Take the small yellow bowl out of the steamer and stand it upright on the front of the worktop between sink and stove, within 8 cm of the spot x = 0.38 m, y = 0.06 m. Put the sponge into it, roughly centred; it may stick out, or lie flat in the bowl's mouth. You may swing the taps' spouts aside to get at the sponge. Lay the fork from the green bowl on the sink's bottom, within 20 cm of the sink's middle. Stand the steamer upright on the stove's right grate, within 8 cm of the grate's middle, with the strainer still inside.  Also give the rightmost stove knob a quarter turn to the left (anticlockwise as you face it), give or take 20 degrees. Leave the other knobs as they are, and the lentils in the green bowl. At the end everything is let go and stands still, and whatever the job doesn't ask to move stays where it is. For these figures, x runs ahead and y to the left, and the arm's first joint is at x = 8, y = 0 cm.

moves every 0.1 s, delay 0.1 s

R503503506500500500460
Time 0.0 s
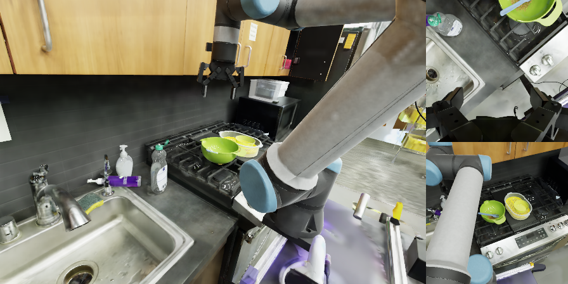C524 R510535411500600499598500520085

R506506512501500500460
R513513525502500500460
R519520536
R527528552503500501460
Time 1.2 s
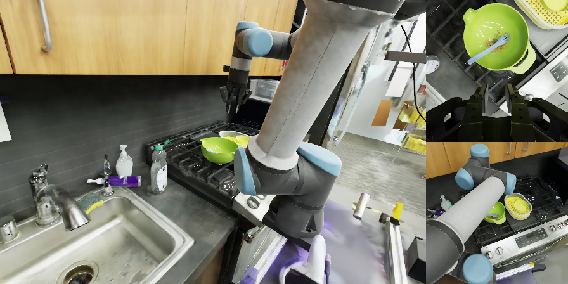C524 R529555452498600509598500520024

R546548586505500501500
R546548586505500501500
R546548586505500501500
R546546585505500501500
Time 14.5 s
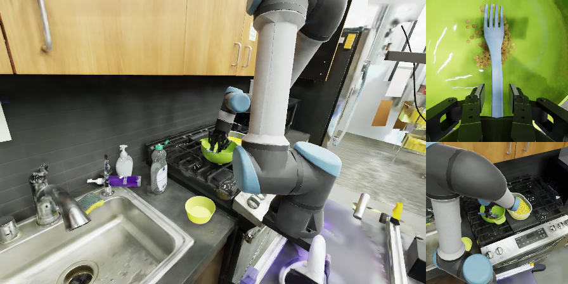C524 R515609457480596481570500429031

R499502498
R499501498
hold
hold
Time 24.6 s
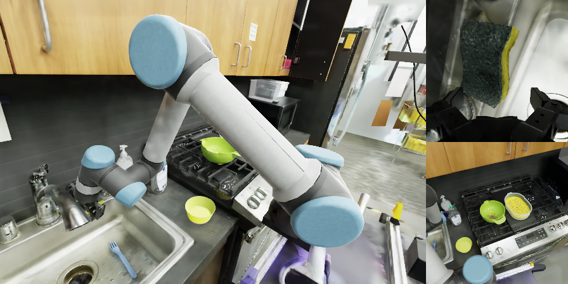C524 R398643383460590516586543473085

R482511510492511496500
R485515507492510495500
R488518504491509495500
R492515502493506496500
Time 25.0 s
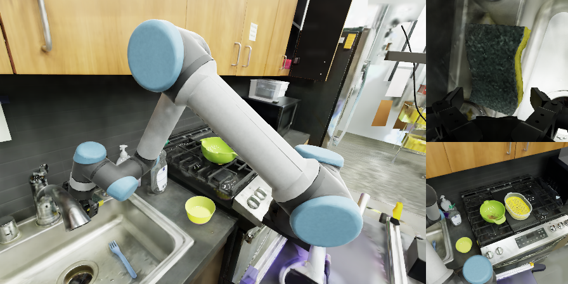C524 R394645385464592514585538463085

R496512501495504497500
R498508501497502498500
R499505501
R500504501
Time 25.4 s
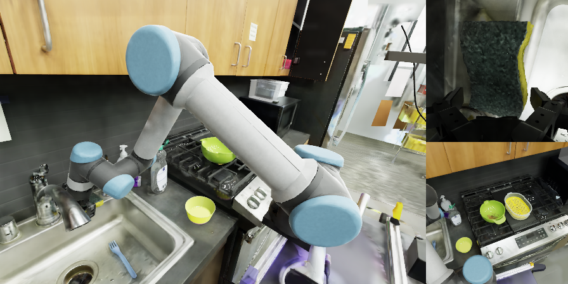C524 R393647385467594511584535459085

R500503501
R500502501
hold
hold
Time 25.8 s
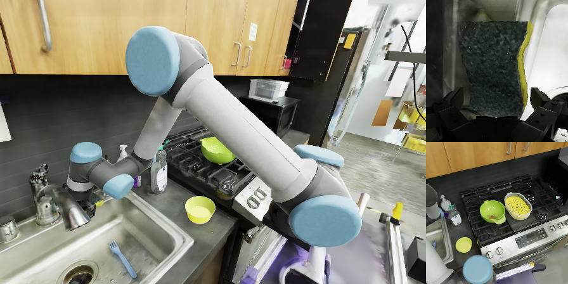C524 R393648386467594511584534458085

hold
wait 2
R500500499500500500460
R500500499500500500460
R500500499500500500460
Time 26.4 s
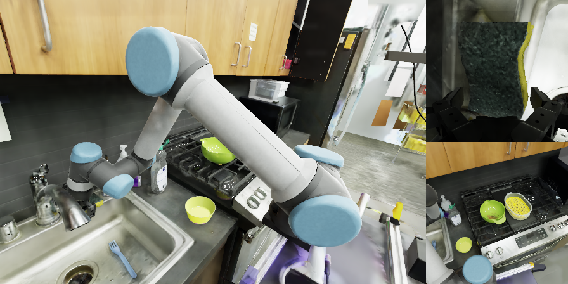C524 R393648386467594511584534458084

R500500499500500500460
R500500500500500500460
R500500500500500500460
R507498497502500500460
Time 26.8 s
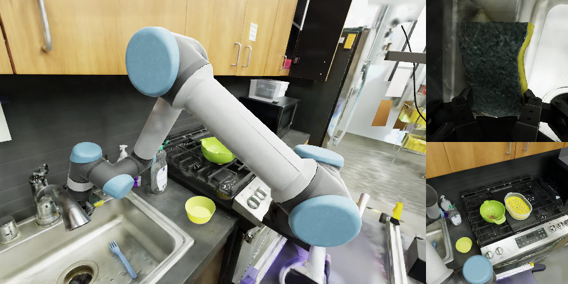C524 R393648386467594511584534458055

R513497495503500500460
R522495492504499500460
R528494490505499500490
R541495488505497500490
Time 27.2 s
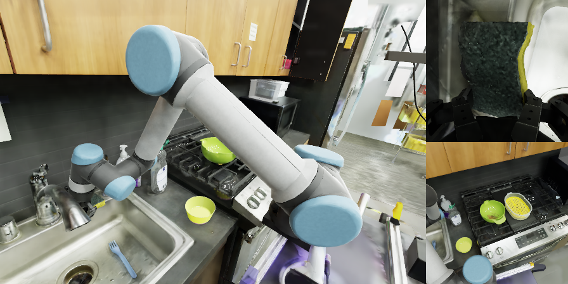C524 R396648385468594513584535459055

R551495486505496500490
R562495487501494500490
R569494488498492500490
R578488490493489499490
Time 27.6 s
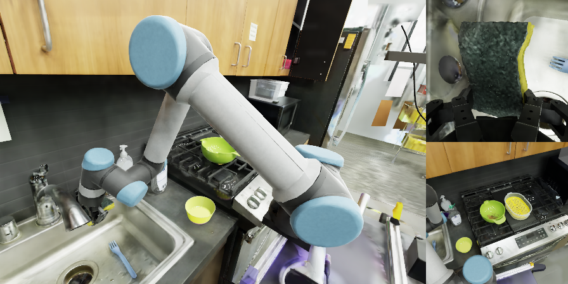C524 R409648381468594514586535463055

R585483493489487498490
R592476494485484497490
R596470495483483496490
R599466495482483496490
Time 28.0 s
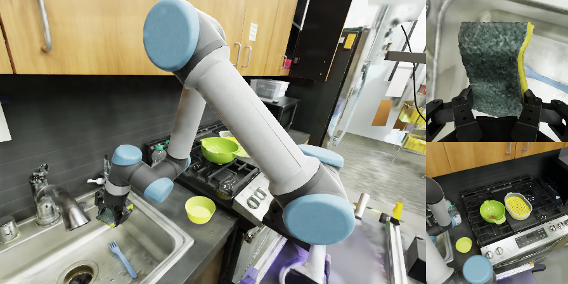C524 R431645380470595501591529470055

R601464495482483496490
R602463495482483496490
R603462495482483497490
R603462496483483497490
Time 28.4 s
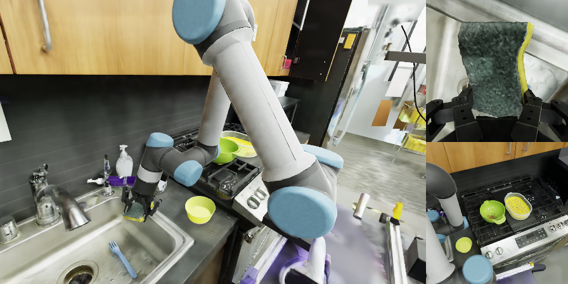C524 R455637379475595482596521480055

R603462496483483497490
R602462498484483497490
R602463498485482498490
R593466499487484498490
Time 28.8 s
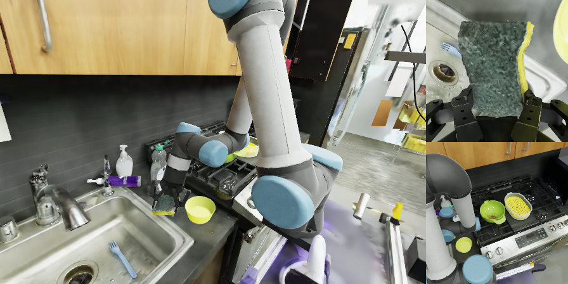C524 R480628379482592466598516491055

R585468500488485499490
R570478502491488499490
R557486505493491499490
R541502509495493499490
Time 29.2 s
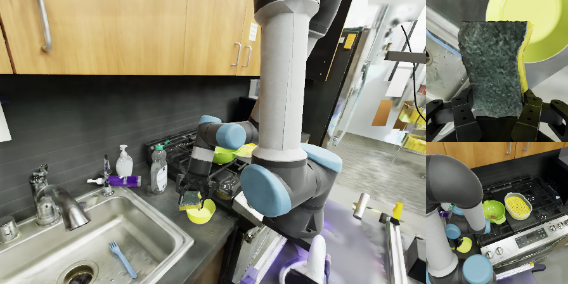C524 R500621380488589456599514502055

R529516513496494499490
R517524515497496500490
R510529515498498500490
R504529514
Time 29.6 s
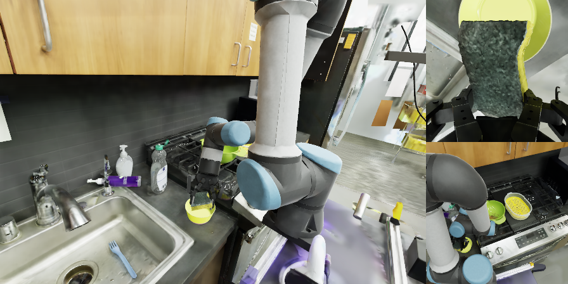C524 R506625383491588452599513506055

R501528513
R500521510
R500514507
R500508505
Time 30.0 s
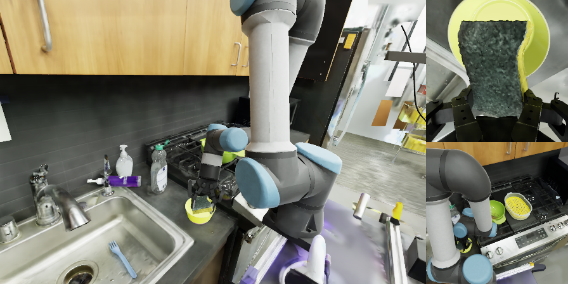C524 R507631386491587452599513506055

R500504503
R500501503
R500500502
hold
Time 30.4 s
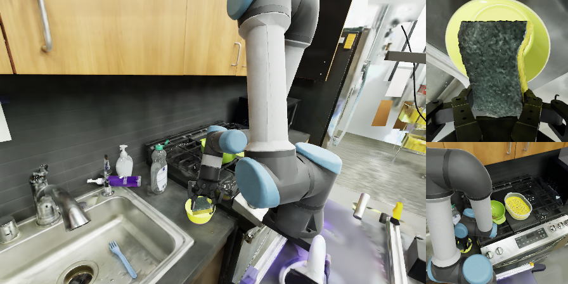C524 R507632386491587452599513506055

hold
hold
hold
R500499500500500500525
R500499500500500500525
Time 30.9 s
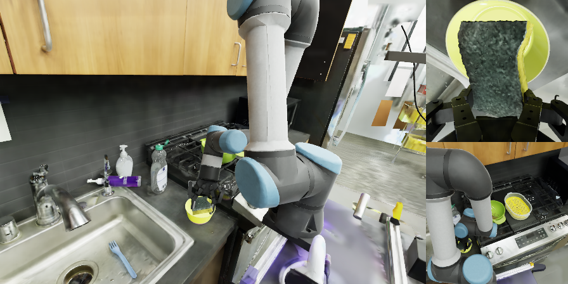C524 R507632386491587452599513506055

R500499500500500500525
R500500500500500500525
R501493503500500500519
R501487507500500500505
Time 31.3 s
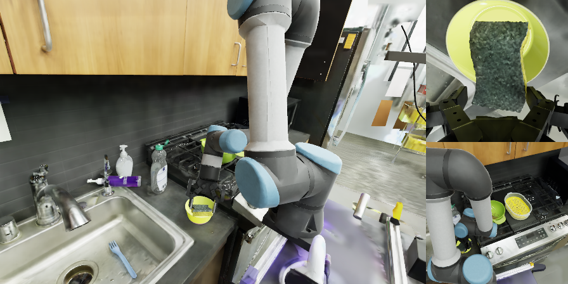C524 R507632386491587452599513506080

R503472516
R505459523
R510442535503496501500
R514429544506493502500
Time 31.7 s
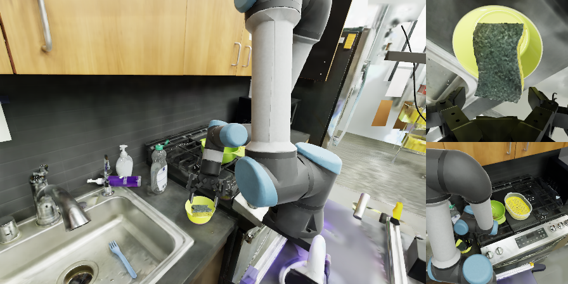C524 R507625391491587452599513506080

R519421553509489504500
R523415558512486505500
R527417565514484505500
R531420570515483505500
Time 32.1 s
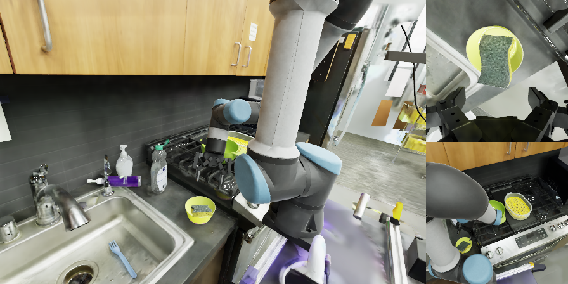C524 R512606404492591459597516516080

R535430578516482506500
R538438584516482506500
R541453591516482506500
R544465596516482506500
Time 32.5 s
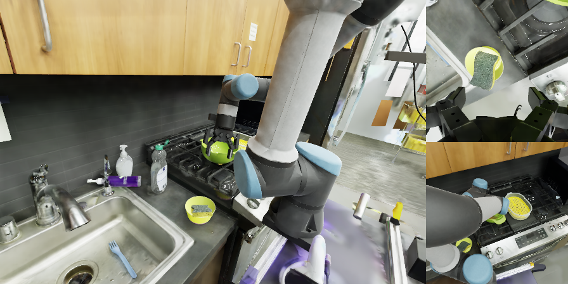C524 R520589423493595470593518533080

R546478600516482506500
R547488602516482506500
R547494603515482505500
R548498604515482505500
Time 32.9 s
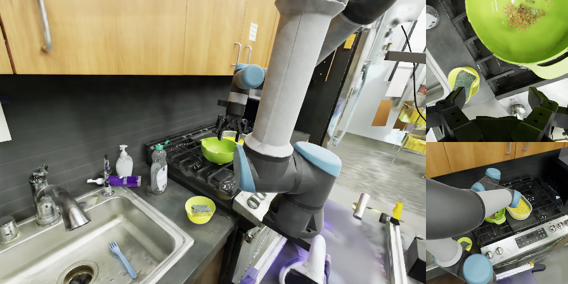C524 R530584447491598482586517549080

R548500604515483505500
R548501605515483505500
R548502605515483506500
R548502605515483506500
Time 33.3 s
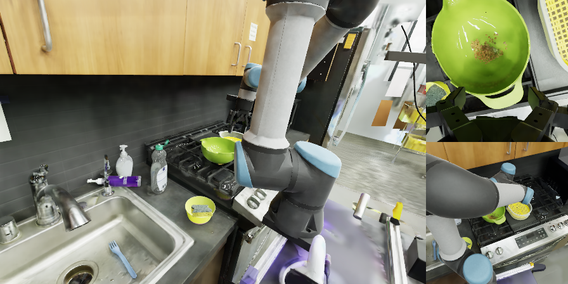C524 R541583472488599492577514563080

R547504605515483506500
R547505604515483506500
R545509603515483506500
R543513601515483505500
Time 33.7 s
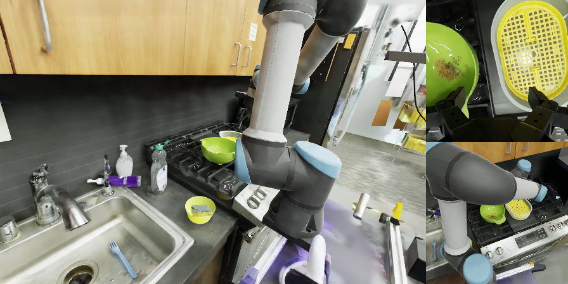C524 R552584497484599503566509574080

R538516591514485505500
R533518581512486504500
R525517563509489503500
R519515548507492503500
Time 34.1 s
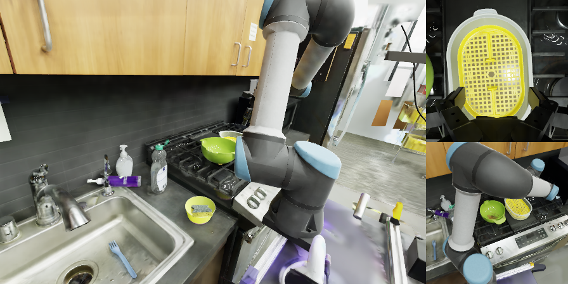C524 R560587519479597512556502583080

R512512532504495502500
R507509519503497501500
R503507511
R502505505
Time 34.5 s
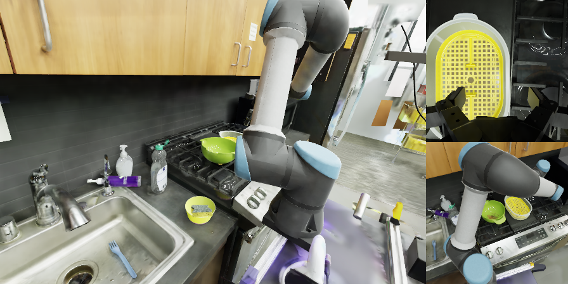C524 R563589526477596514553500585080

R501504503
R500504502
R500503501
R500503501
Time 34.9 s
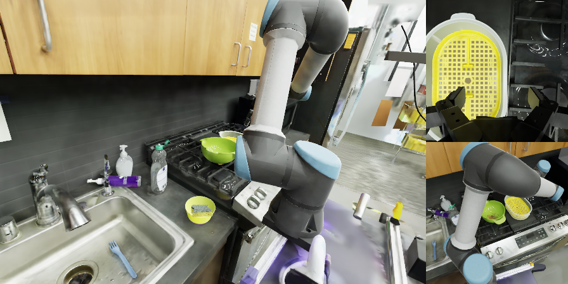C524 R563589527477596515552500585080

R500501500
hold
hold
hold
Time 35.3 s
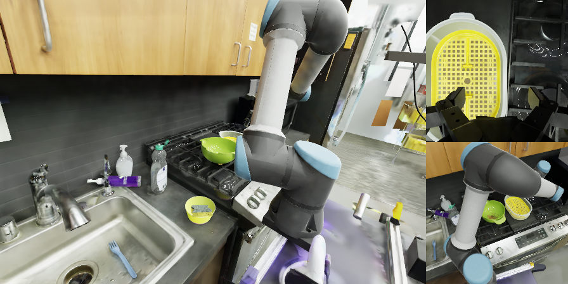C524 R563590527477596515552500585080

hold
R501505502497500499460
R502511505494500498460
R504525510489500495460
R505536513484500493460
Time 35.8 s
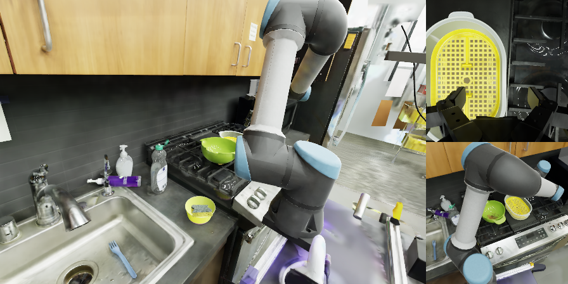C524 R564591528478597512552502585065

R503544512486500493469
R500548510489499495483
R498544507493499497494
R496539504496499498495
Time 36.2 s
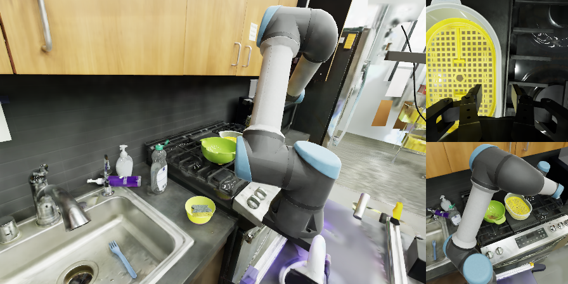C524 R565601531483599501553508585034

R495533502
R495528501
R495520500
R496514500
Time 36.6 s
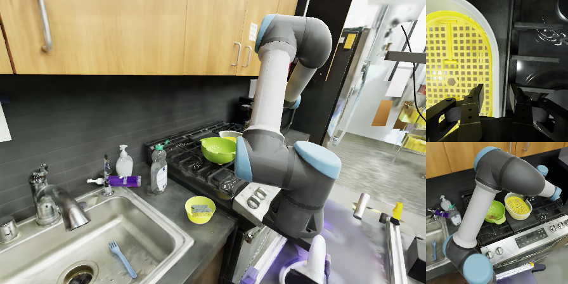C524 R564609531484599500552509585034

R497509499
R497505499
R498504498
R498503498
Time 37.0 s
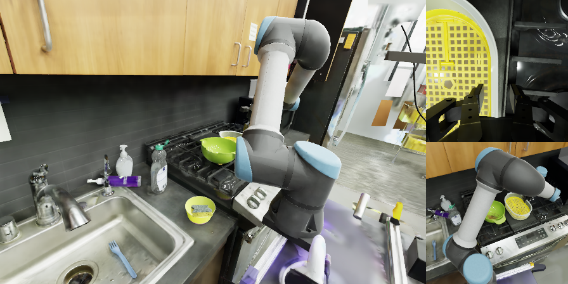C524 R564610531484599500552509585034

R498502498
R499501499
hold
hold
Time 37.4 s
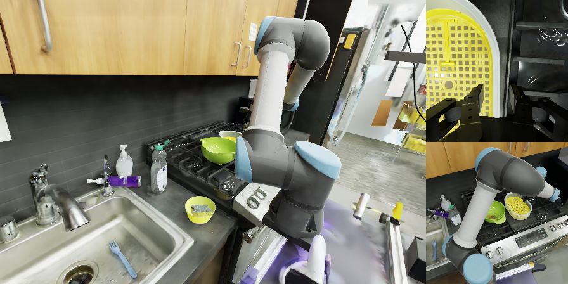C524 R563611531484599499552509585034

hold
R500500500500500500466
R500500500500501500466
R500500500500500500466
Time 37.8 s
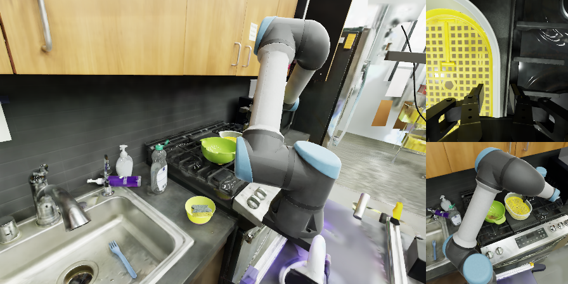C524 R563611531484599499552509585033

hold
R500500500500500500481
R500500500500500500490
R501491501500500500490
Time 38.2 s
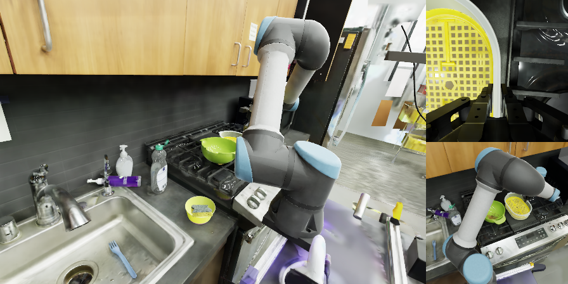C524 R563611531484599499552509585010

R502483502500500500490
R508472513
R515461524501501500490
R527465546501503500490
R538472565501504500490
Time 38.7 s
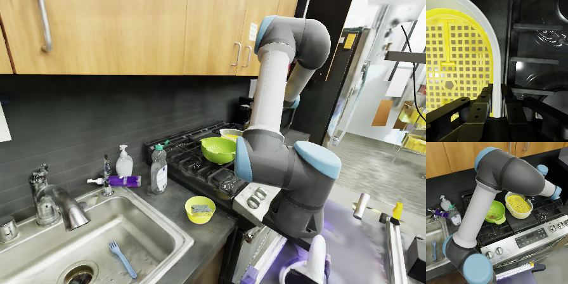C524 R565606534484599499553510585010

R547482580501505500490
R552490588501506500490
R554494590501506500490
R553496589501506500490
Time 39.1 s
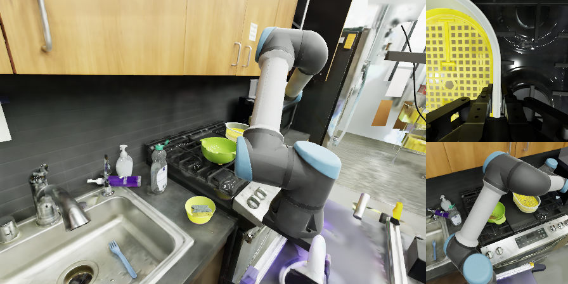C524 R576602554484599500556509582010

R547501577500505500490
R541504567500505500490
R532510550500503500490
R524515538
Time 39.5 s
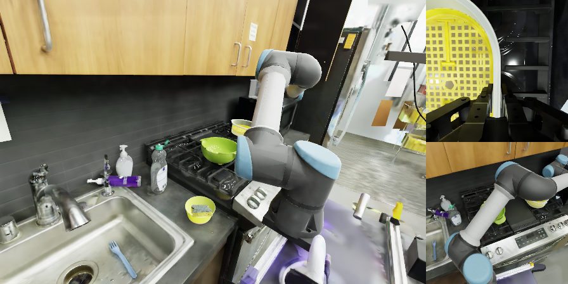C524 R586602572484599501559509580010

R518518527
R513520519
R509516512
R507511507
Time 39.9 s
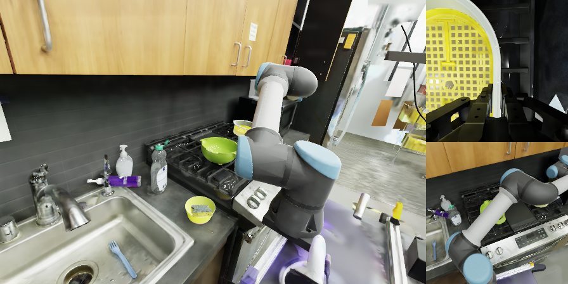C524 R589607578484599501560509580010

R505506504
R504502502
R503500501
R502499501
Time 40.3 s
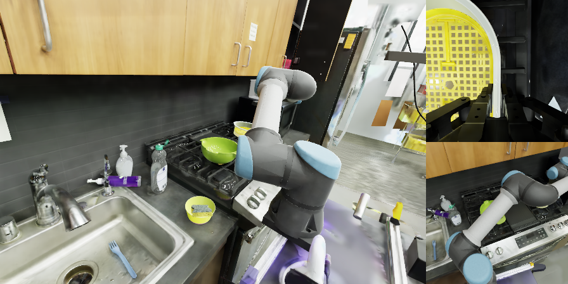C524 R590609579484599501560509580010

hold
hold
hold
hold
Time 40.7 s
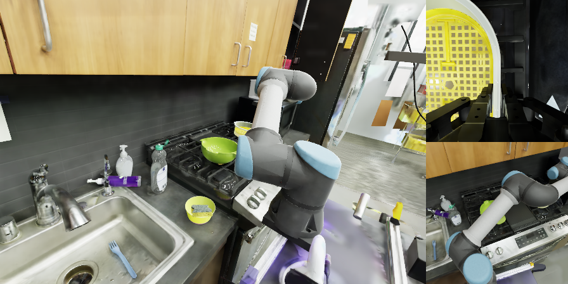C524 R591609579484599501560509580010

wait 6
R499499500500500500523
R499499500500500500523
R500490500500500500523
R502482500500500500523
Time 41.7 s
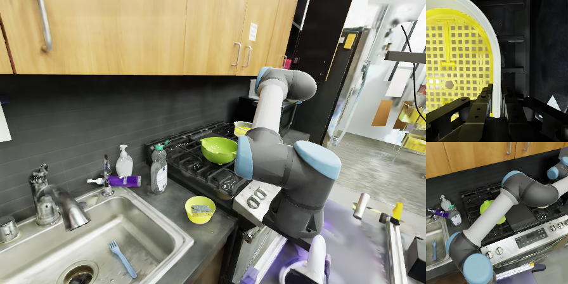C524 R591609579484599501560509580020

R510468495501500501513
R519456491
R539460477503499501500
R557468463505498501500
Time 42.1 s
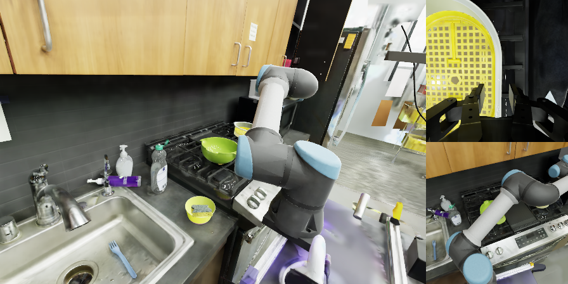C524 R593601578483599501560509580033

R572480450506497502500
R582489442507497502500
R587500438507497502500
R589507437507497502500
